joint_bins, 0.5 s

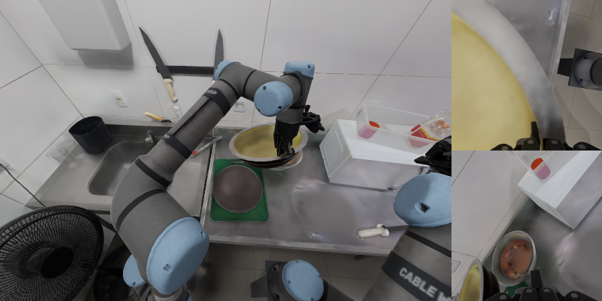R joints -123 -49 -93 -83 109 31, 216 -474 620, 73 -8 -68, -59 -58 -56, 0. L joints -127 -107 -53 -117 81 42, 339 -196 440, -19 -5 -98, -96 -18 20, 5. Camera -65 -21 938, 65 4 -76, 7 -100 0

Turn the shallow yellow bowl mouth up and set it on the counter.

128 128 128 128 128 128 1 116 138 111 155 149 133 1
